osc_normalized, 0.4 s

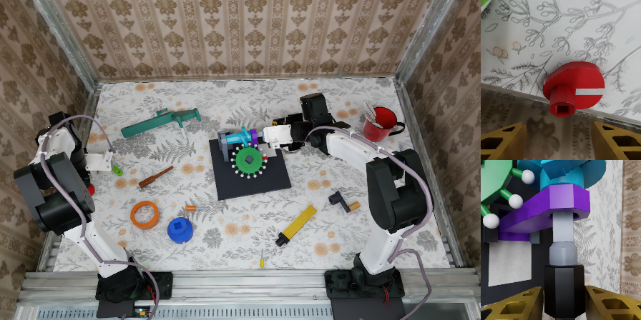R 421 -90 120, 47 59 -66, 75 13 65, 27. L 303 503 66, -1 28 -96, -95 -29 -8, 44. Camera -161 0 965, 50 2 -87, 0 -100 -2

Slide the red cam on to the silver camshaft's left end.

[-0.008, 0.054, -0.002, 0.004, -0.010, 0.000, 0.46, 0.000, 0.000, 0.000, 0.000, 0.000, 0.000, 0.05]
